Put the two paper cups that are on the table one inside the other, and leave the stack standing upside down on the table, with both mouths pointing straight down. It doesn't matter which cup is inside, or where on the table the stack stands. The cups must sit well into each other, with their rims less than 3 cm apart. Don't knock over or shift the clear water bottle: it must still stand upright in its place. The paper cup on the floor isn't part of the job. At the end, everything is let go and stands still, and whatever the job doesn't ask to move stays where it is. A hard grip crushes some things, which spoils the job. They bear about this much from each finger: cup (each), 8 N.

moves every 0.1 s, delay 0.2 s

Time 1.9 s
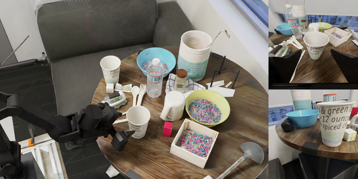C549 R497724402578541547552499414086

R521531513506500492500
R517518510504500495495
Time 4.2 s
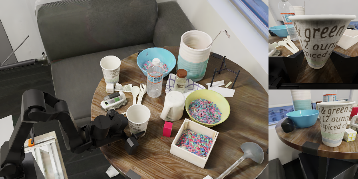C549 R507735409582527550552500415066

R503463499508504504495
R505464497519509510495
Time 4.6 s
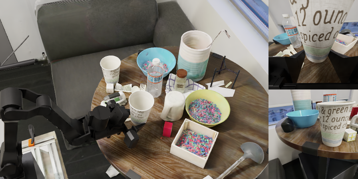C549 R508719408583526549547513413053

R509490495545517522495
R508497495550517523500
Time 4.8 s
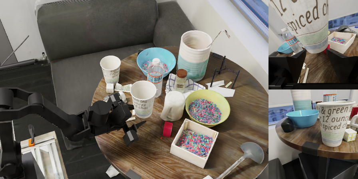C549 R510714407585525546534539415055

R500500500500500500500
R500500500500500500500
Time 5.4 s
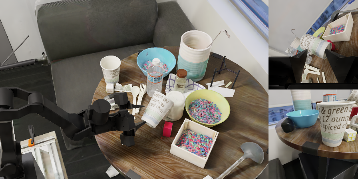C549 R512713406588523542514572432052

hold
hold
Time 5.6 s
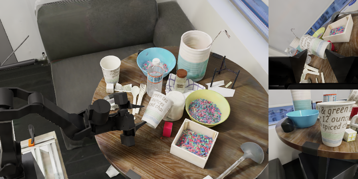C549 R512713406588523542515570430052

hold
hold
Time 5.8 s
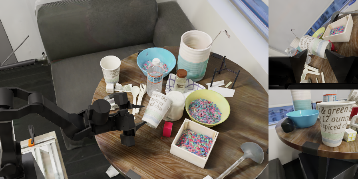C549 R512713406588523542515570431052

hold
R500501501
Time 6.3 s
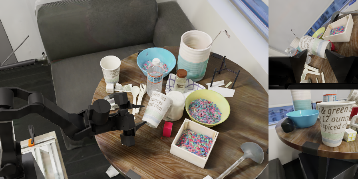C549 R512714406588523542515570431052

R499519503487496494500
R499521503485496493500
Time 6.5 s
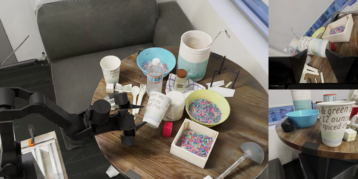C549 R512716407588523542518566427052

R499524503485496493500
R499524504485496493500
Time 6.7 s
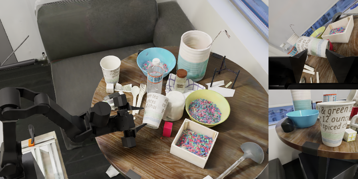C549 R512720407587524543523557421052

R500524505485497494500
R501522505484497493500
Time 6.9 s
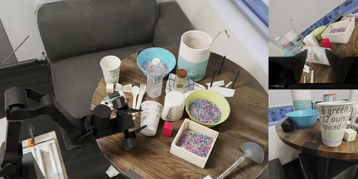C549 R512723408587524543527550418052

R502522506484496493500
R501526507485495494500
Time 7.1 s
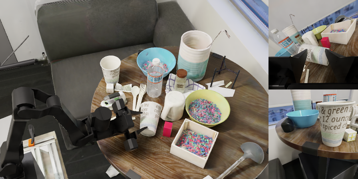C549 R512726408588523542531540414052

R500526507486496496500
R498528507488497498500
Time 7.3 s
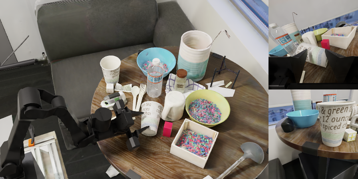C549 R514727409589519541536527411052

R497525505492498501500
R496518503496498502500
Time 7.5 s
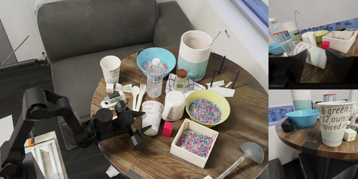C549 R515728410590516541538517409052

R494516503498498504500
R493516502498498505500
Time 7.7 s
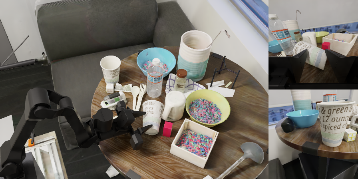C549 R516728411590514540539513409052

R494516502498498505500
R493516502499499505500
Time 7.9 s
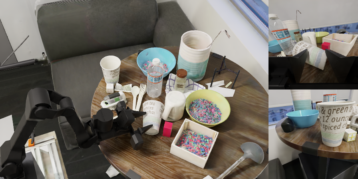C549 R516728411590514540539512409052

R494515502499499505500
R494516502499499505500
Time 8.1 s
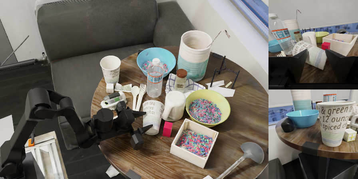C549 R516728411590514540539512409052

R494515502499498505500
R493516502499498505500
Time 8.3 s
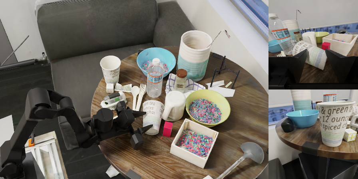C549 R516728411590514540539512409053

R493515502499499505500
R493516502499499505500
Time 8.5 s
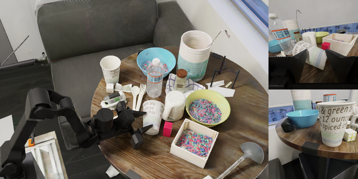C549 R517728411590514540539512409053

R493516502499498505500
R493516502499498505500
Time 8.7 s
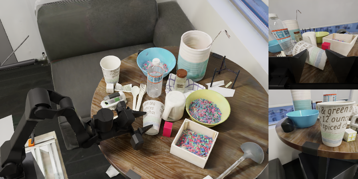C549 R516728411590514540539512409053

R493516502499499505500
R493516502498499505500
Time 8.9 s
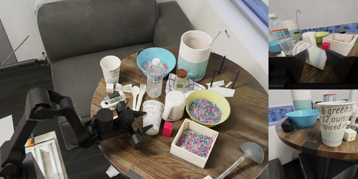C549 R516728411590514541539512409053

R493516502498499505500
R493516502499498505500
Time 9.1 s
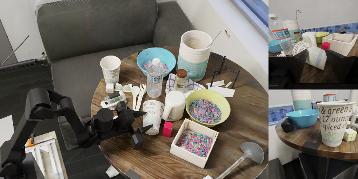C549 R516728411590514540539512409053

R493516502499498505500
R493511502499499505500
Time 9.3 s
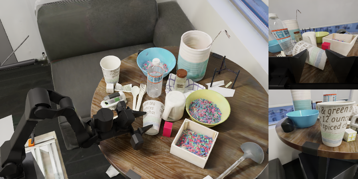C549 R516728411590514540539512409053

R493505503499499505500
R493493502500499507500
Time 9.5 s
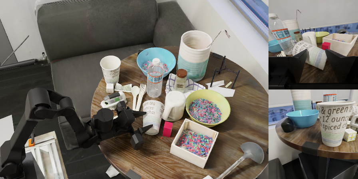C549 R516728411590514540539512409053

R493484502502499509500
R495478501510502519500
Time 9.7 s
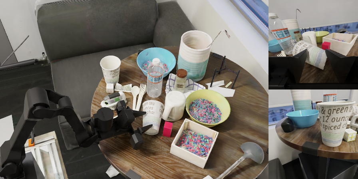C549 R515728411590519540539513409053

R499472500518506526500
R502476498526512536513
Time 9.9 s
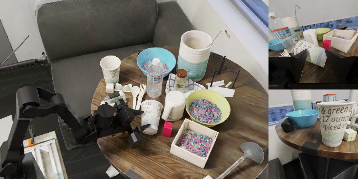C549 R514728411587527541538518409053

R503482498530517542513
R502492497531522546515
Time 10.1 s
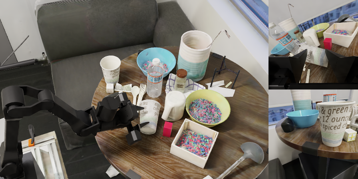C549 R514723412582539541526538412056

R502498498530526546507
R502502497527530546511
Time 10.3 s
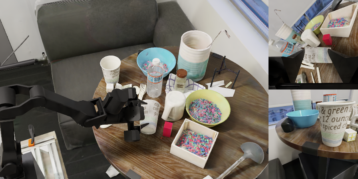C549 R514720411574554540500561420069

R502503497524533546505
R502503497521537545500
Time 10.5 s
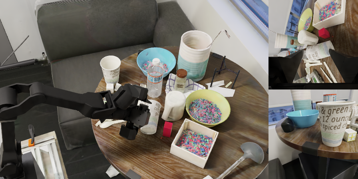C549 R515719411562567539465569437076

R502503498519539544500
R502505498514536539500
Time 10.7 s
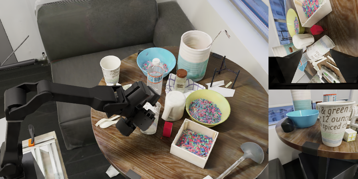C549 R515720410548579538431561461080

R501505499510532533500
R500505499505520521500
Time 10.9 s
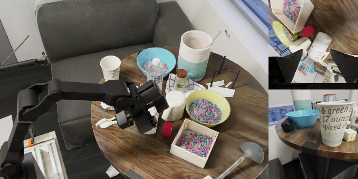C549 R516721410530588536406534497080

R500504499503511511500
R501502499501503504500
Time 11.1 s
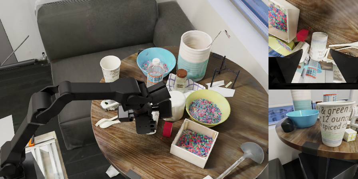C549 R516722409523591535403520511080

hold
hold
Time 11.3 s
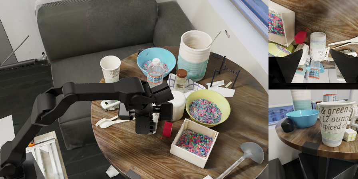C549 R516722409519591536402515516080

hold
hold
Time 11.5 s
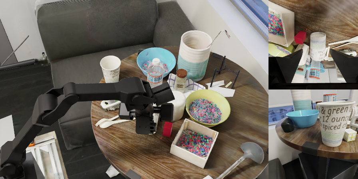C549 R516722409519591536402514516080

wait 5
R498503502500499500506
R497506506500498499506
R497514510
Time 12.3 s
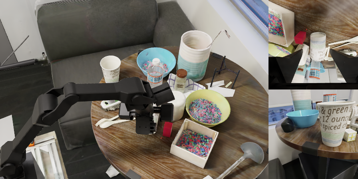C549 R516723409519592536402514516081

R497519513500497499500
R500523513
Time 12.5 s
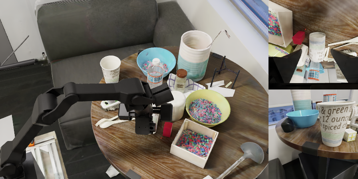C549 R516724410519591536402514515085

R503523512
R505523510
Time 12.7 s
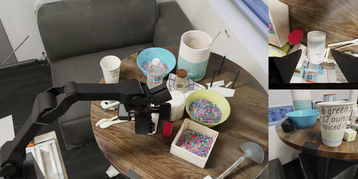C549 R515730414518591536402515512085

R505523509
R503517506
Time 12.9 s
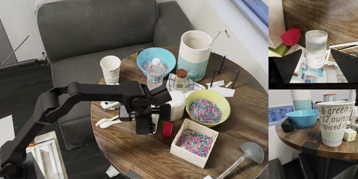C549 R516734416518591536402515512085

R502511504
R501504502500500500495
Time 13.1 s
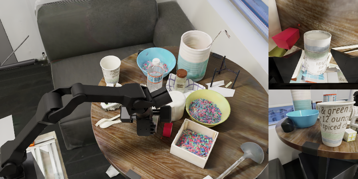C549 R517738417518591536402515512085

R501501500500500499495
R500500500499500500495
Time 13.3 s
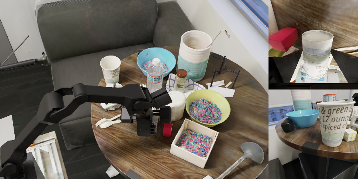C549 R517739418518591536402515512084

R500500500499500500495
R501498500500500500495
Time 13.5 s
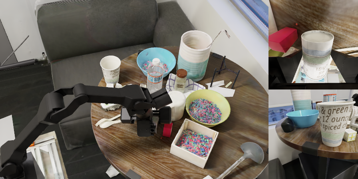C549 R517740418518591536402515512079

R500499500500500500495
R500500500500500500495
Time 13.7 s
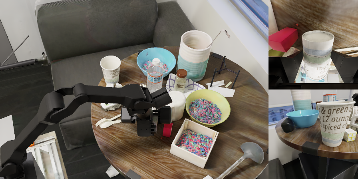C549 R517739418518592536402515512072

R500500500500500500495
R500500500500500500495
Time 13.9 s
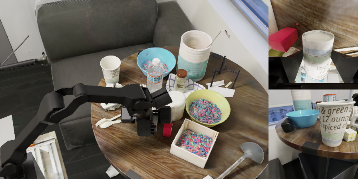C549 R517739418518591536402515512070

R500500500500500500495
R500500500500500500495
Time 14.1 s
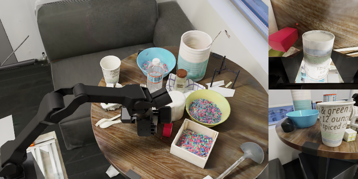C549 R517739418518591536402515512069

R500500500500500500509
hold
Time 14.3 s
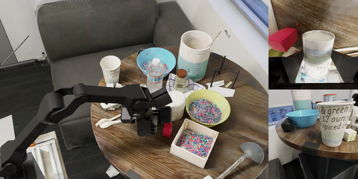C549 R517739418518591536402515512069

hold
hold
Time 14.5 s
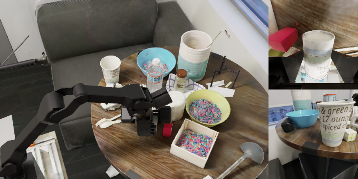C549 R517739418518591536402515512069

R500496500
R500492500
R500483500
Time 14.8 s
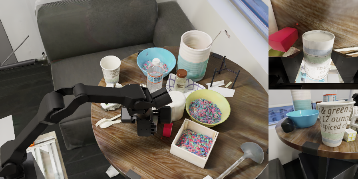C549 R517739418518592536402515512069

R500475498
R499471495499495494500
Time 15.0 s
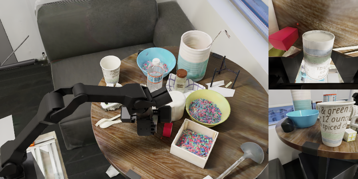C549 R517738418518592536402515512069

R498470492498490489500
R496475487494481479500
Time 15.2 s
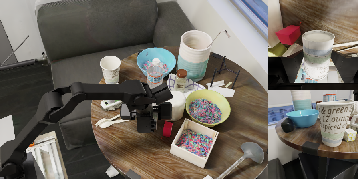C549 R516731417519591536402517511069

R495478485491474471500
R494488484486468464500
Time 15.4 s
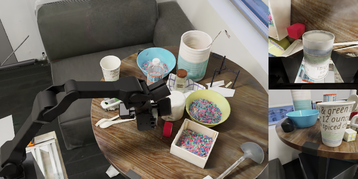C549 R516727416524590536403525502069

R494494484482467460500
R494499483478469459500
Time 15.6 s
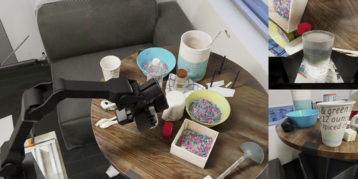C549 R515722412540584536417550475069

R495498483476471459500
R494498483472474460500
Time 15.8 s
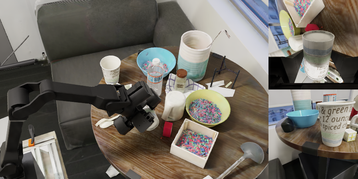C549 R513722409555576536443565450069

R494498483470477461500
R494499484468480461500
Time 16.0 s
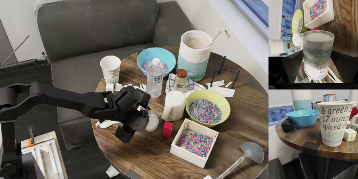C549 R513722406565568535465567434069

R495500486467483461500
R496503490468488465500
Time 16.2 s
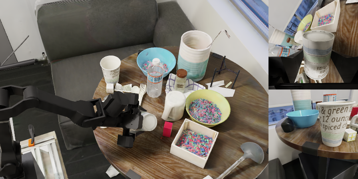C549 R511721403576556533494557418069

R498506493469492468500
R499508496478496478500
